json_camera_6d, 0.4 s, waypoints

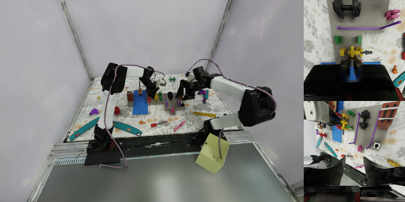R 185 -24 842, -55 21 81, 83 21 51, 61. L 14 -35 987, 55 58 60, 6 69 -72, 9. Camera 707, 0 -73 -69
{"right": {"position": [0.185, -0.024, 0.842], "rotation": [0.063, -0.953, 0.296, 0.831, 0.214, 0.513], "gripper": 0.061}, "left": {"position": [0.014, -0.035, 0.987], "rotation": [0.831, -0.434, -0.348, 0.058, 0.689, -0.722], "gripper": 0.009}}

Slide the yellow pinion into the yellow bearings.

{"right": {"position": [0.185, -0.024, 0.842], "rotation": [0.062, -0.953, 0.295, 0.830, 0.214, 0.515], "gripper": 0.060}, "left": {"position": [0.016, -0.036, 0.989], "rotation": [0.824, -0.441, -0.355, 0.063, 0.695, -0.716], "gripper": 0.000}}
